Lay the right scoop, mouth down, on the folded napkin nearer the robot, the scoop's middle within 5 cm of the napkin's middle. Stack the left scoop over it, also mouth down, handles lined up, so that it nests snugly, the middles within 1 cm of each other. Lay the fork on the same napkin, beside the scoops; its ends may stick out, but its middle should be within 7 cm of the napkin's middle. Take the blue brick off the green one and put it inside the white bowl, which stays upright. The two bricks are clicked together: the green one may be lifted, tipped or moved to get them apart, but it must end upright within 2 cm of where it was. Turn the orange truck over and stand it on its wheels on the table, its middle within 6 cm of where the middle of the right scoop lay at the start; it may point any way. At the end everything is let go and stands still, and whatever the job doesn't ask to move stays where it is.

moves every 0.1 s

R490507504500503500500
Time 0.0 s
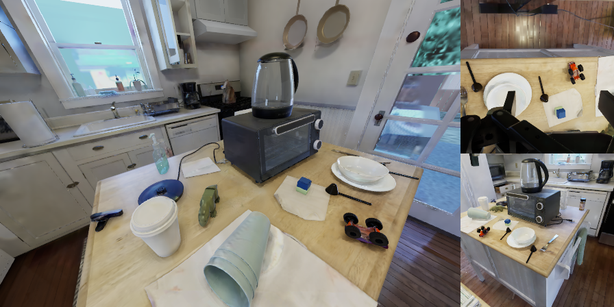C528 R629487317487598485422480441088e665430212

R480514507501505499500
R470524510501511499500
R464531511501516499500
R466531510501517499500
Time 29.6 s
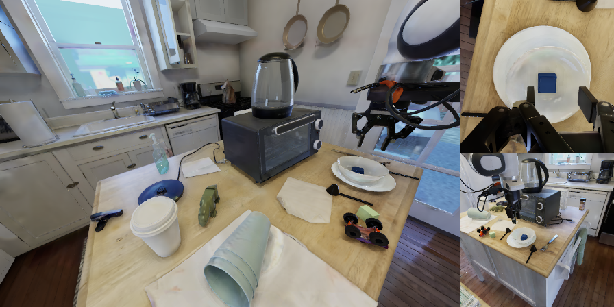C528 R606555351501600499419501558051e626423256

hold
R499501499500501502500e502500501
R499502495498502504500e504500501
R499505490496504506500e509499503
R499508483493505509500e513499505
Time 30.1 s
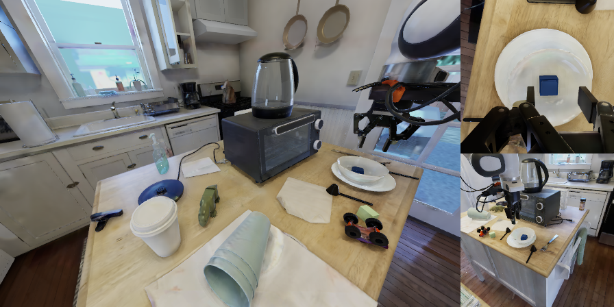C528 R607556350498600497421500561051e627423256

R496511476489507513500e519499508
R492515470486509518500e524499512
R488519465484511521500e529500518
R485522461482512524500e533502522
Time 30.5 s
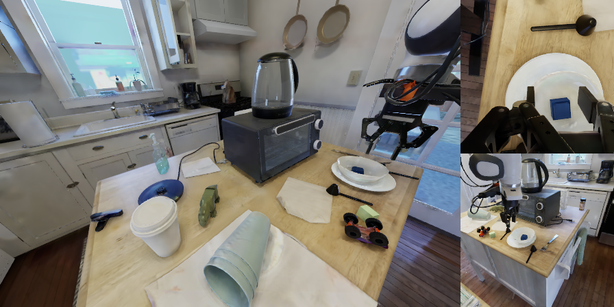C528 R606559342482597487428496569051e630423257

R482525458481513526500e534504527
R479526456480515527500e533506531
R478526456479516527500e530508534
R478526457479517526500e525510536
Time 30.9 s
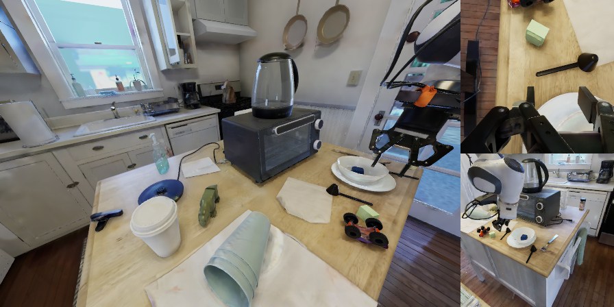C528 R601564330453585476441491580051e638424262

R479526460480517524500e520512538
R482526464481518521500e514514538
R486526468483518518500e510514537
R491525473485517515500e506514535
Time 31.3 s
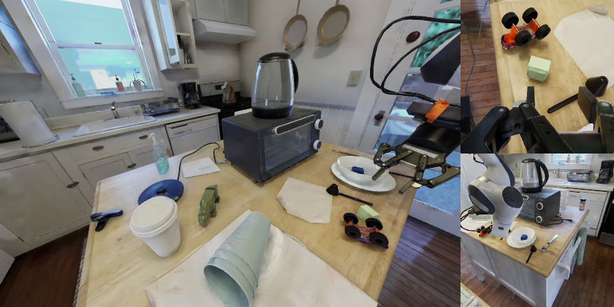C528 R596568322430567475460492591051e642426270

R495524477487516513500e502514533
R499523480488515510500e500514530
R501522483490513507500e498513526
R503521484491510504500e497511523
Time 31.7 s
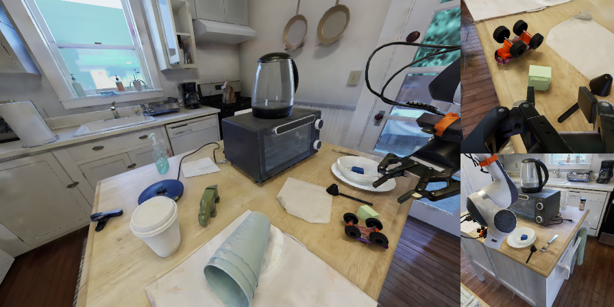C528 R594572319419556483476494597051e642428276

R503518485492506502500e497509518
R503516486493503500500e497507514
R502514487494501499500
R502513487494500499500
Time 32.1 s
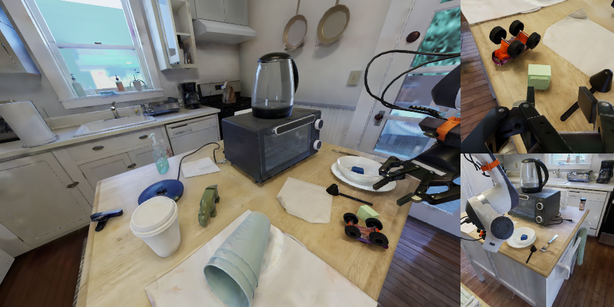C528 R595573319417555485480495598051e642429278

R502512486494500499500
R503512486494500499500
R503512488495500499500
R502509491496500499500
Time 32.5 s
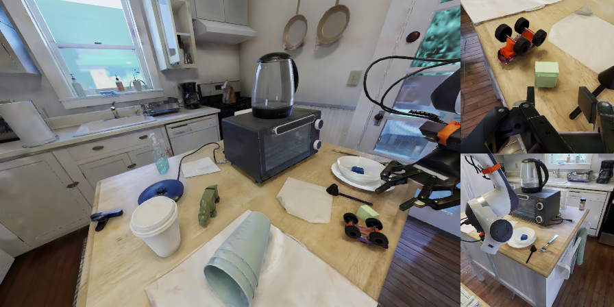C528 R595575317418554484480498598051e642430279

R501505495
hold
hold
R501498502
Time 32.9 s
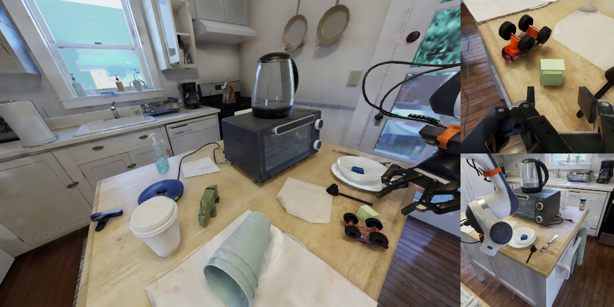C528 R595576315418554483480500598051e642431281

R501498502
R501498502
R501498502
R501498501
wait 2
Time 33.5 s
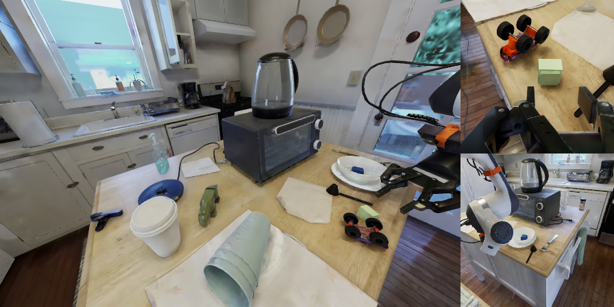C528 R595576316418554483480500598051e642431281

hold
R489503498
R480508497
R478509496
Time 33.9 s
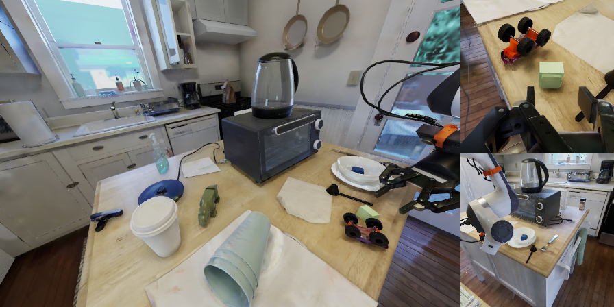C528 R593576316418554482479500598051e641431281

R476513496
R479517496
R481519496
R484519497
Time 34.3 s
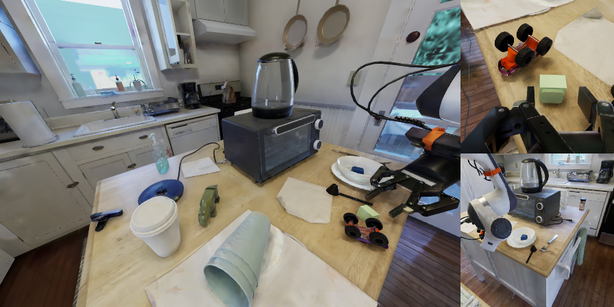C528 R587577314418554481478501598051e639431282

R487518498
R491516499
R492515501
R491515501
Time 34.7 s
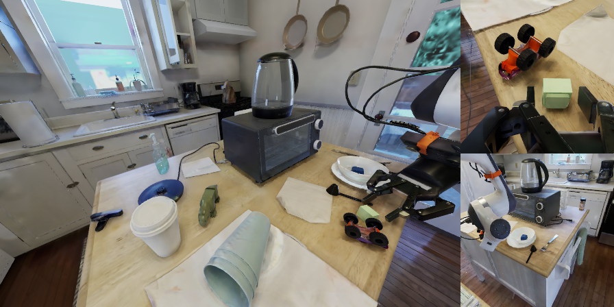C528 R585579313418554481479502598051e637432283

R490516501503502500500
R490515501
R492515501
R493514501
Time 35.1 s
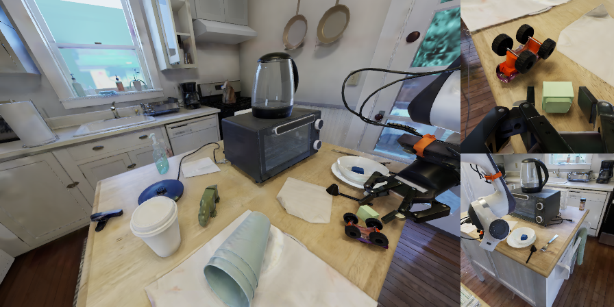C528 R583580313418554482479502598051e637433284

R495513502
R496512502
R497511502
R497511503
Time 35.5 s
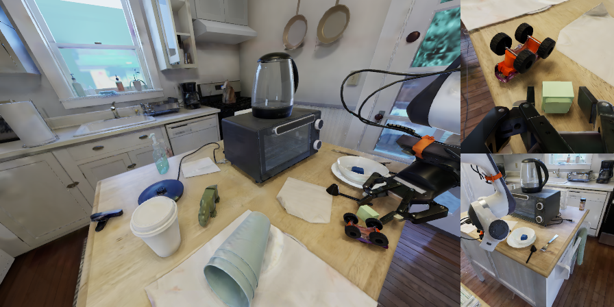C528 R582581313418555483480501598051e637433285

R497510502
R498507501
R499504501500500500460
R500501501500500500460
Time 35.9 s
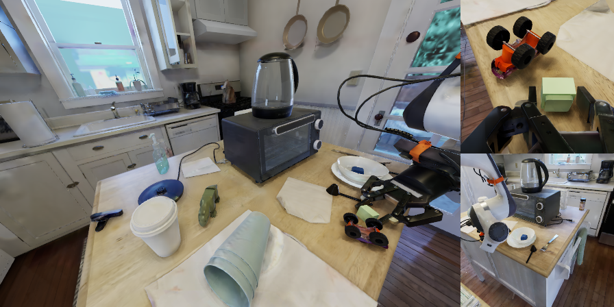C528 R582584313418555483480500598042e636435287

R500499501500500500460
R500498500500500500463
R501498500500500500469
R501498499500500500469
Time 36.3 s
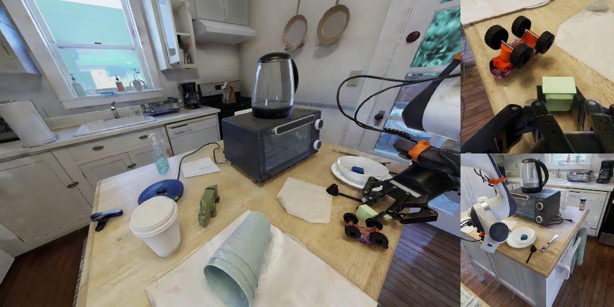C528 R582584314418555483480500598031e636435287

R501498499500500500469
R501498499
R501498499
R501498499
R501498499
R501498499
R501498499
R501498499
R501498499
R501498499
R501498499
R501498499
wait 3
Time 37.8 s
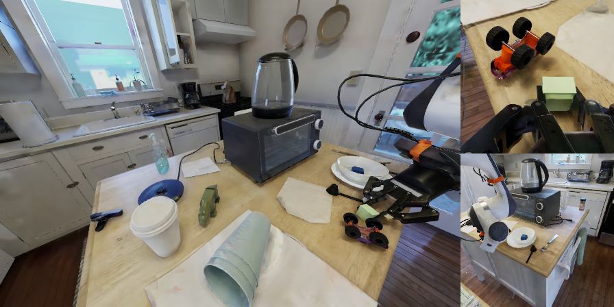C528 R582583314418555484480500598031e636435286

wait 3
R500497500
R500494500
R495492504501496494490
R491490508502492487490
R487489511504489481490
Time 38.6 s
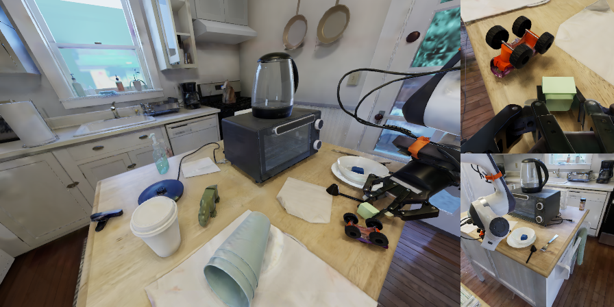C528 R582582315422560482477500597031e635433283

R482487514506487477490
R479486515507487477490
R479487515508488477490
R481491516509488478490
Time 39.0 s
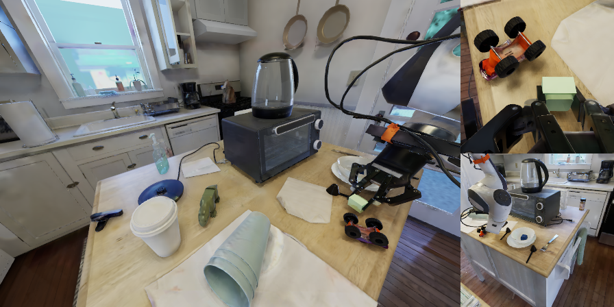C528 R577579319441577477463500593031e630428274

R482495516509488478490
R482498516509489479490
R481500516510489480490
R480501516511489480490
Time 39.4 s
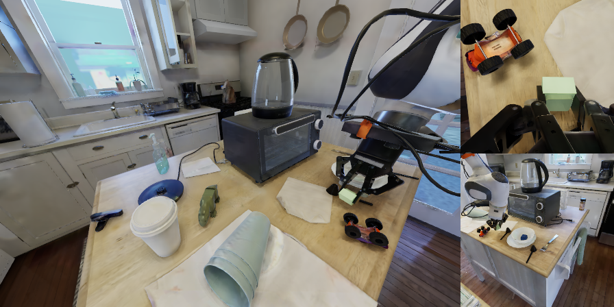C528 R574577323463591480452500588031e626427269

R480502516511488481490
R479502516512488481490
R479503516512489482490
R480505517512489482490
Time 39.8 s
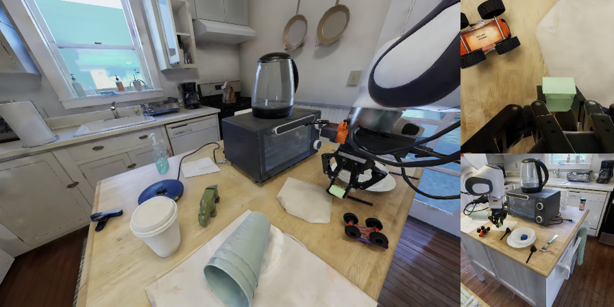C528 R570576327485598489441500581031e623427267

R480507517513489483490
R479510518514489483490
R478512518514489483490
R478515519514488484490
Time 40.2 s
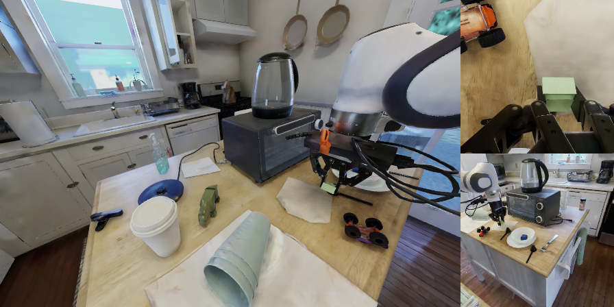C528 R566575331503600504431499573031e619428267

R478517519515488484490
R479518520515488484490
R479519520516488483490
R480519520517488483490
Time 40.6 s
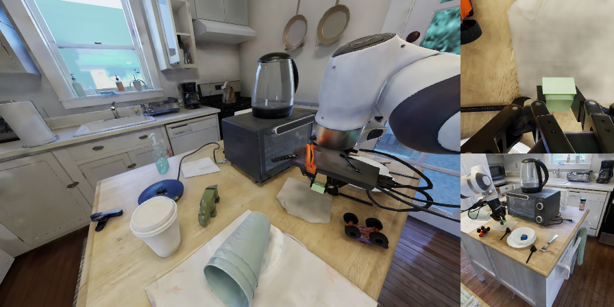C528 R562578335515596522423498563031e612431268

R480518521518488483490
R480518522519488484490
R480517523520488484490
R484515518514492488490
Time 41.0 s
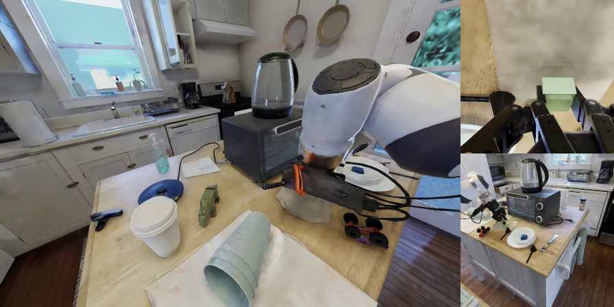C528 R558580339524588541416498554031e603434268

R488513514509495492490
R492511511505497495490
R495509510503498496490
R496509508502499496490
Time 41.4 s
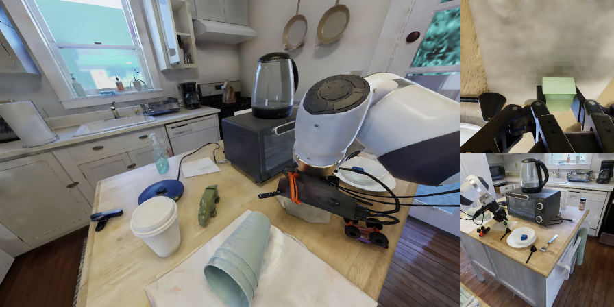C528 R556582341526585545414499552031e599436268

R495510506502499497490
R495511505502499497490
R495511504502498497490
R495510504502498497490
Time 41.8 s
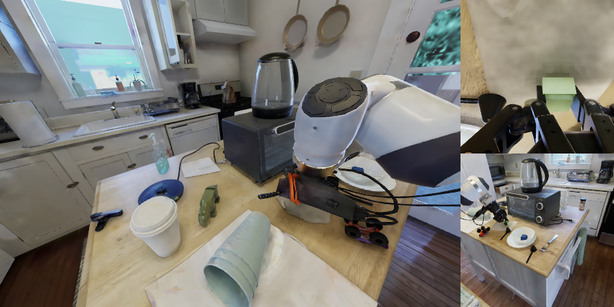C528 R557583341526585545415499552031e599437268

R494509504502498497490
R494508504502498497514
R493508505502498497514
R494508505502498497514
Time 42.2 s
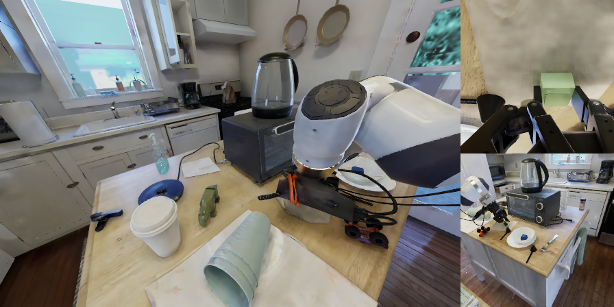C528 R556583342527585546414499551042e598438268

R495508504501499498508
R497506503
R499503502
hold
